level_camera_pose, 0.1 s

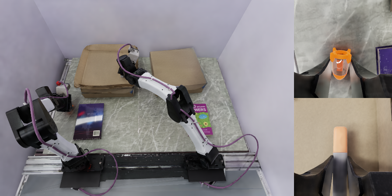R -128 712 635, -24 44 86, 91 41 5, 22. L -456 839 437, 3 79 61, 100 2 -8, 28. Camera 858, 2 86 52, 100 -2 0
R468678409476544586591541505022 L386710359503579561600502492028

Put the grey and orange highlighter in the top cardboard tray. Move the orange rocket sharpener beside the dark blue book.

R468678409476544586591542504012 L386709363505577564600500491012
